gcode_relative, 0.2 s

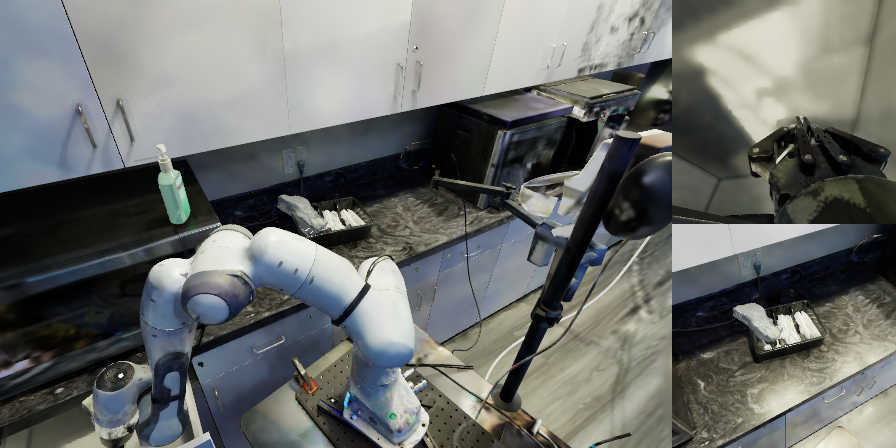R 368 554 49, 14 25 -96, -88 48 0, 8. Camera -302 401 1071, 61 -55 -57, -66 -75 1

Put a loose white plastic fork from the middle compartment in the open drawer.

G91 G1 X0.0 Y0.3 Z-0.2 A0.0 B0.0 C0.0 S0.0
